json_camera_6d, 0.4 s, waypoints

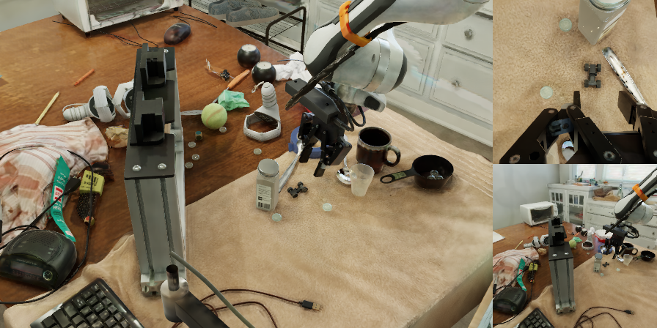R 139 3 1276, -30 84 45, -52 -54 66, 47. Camera 879, 0 -77 -64
{"arm": {"position": [0.139, 0.003, 1.276], "rotation": [-0.797, 0.038, -0.603, -0.523, -0.543, 0.657], "gripper": 0.047}}

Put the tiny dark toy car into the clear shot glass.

{"arm": {"position": [0.125, 0.046, 1.301], "rotation": [-0.807, 0.026, -0.590, -0.504, -0.551, 0.665], "gripper": 0.040}}
